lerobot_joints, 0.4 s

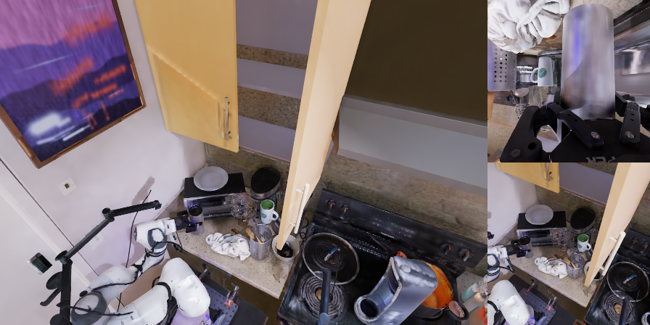R joints -20 -78 100 -160 20 153 83, 369 222 178, 82 -45 -35, 48 88 0, 76. Camera -270 -412 1354, 67 36 -66, 47 -88 0
{"j1.pos": -20.2, "j2.pos": -78.4, "j3.pos": 100.5, "j4.pos": -159.9, "j5.pos": 19.5, "j6.pos": 152.6, "j7.pos": 82.5, "grip.pos": 91}

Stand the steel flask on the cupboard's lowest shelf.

{"j1.pos": -15.5, "j2.pos": -79.2, "j3.pos": 98.1, "j4.pos": -161.2, "j5.pos": 19.0, "j6.pos": 147.9, "j7.pos": 82.4, "grip.pos": 43}
